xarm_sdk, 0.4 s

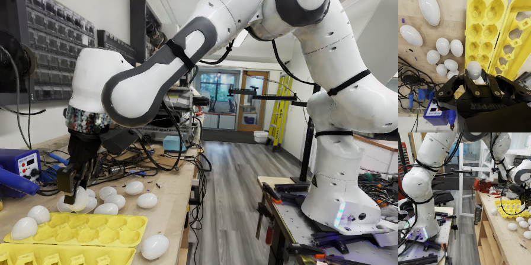R 698 150 106, 22 2 -97, -8 100 0, 44. Camera 391 575 366, 4 -98 -20, -100 -5 6
arm.set_servo_cartesian([698.1, 150.2, 106.0, 180.0, 12.9, -175.2])
arm.set_gripper_position(423)

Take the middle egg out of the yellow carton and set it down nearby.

arm.set_servo_cartesian([696.5, 150.4, 109.6, 180.2, 11.9, -175.5])
arm.set_gripper_position(33)
